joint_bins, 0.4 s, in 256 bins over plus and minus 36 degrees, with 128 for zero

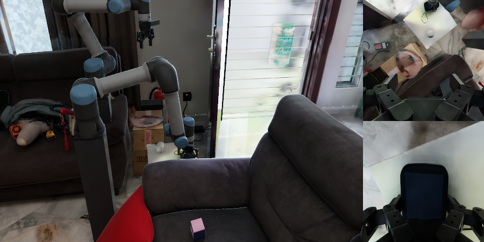R joints -171 -11 92 -171 -90 121, 553 -30 369, 0 0 -100, -93 38 0, 68. L joints -204 -116 115 -90 -90 17, 336 245 1064, 1 -1 -100, -65 -76 0, 85. Camera 238 -1575 1467, 15 88 -46, 98 -17 0

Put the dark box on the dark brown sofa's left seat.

127 113 139 131 128 128 84 128 128 128 128 128 128 255
